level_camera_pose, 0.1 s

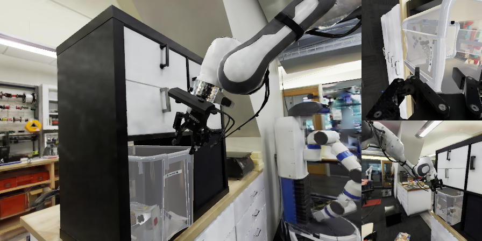R 8 59 585, -39 87 30, -69 -49 53, 64. Camera 408, 0 -5 100, 100 5 0
R502515396461587530431451553064

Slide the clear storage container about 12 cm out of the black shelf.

R499517399460587530430450552064
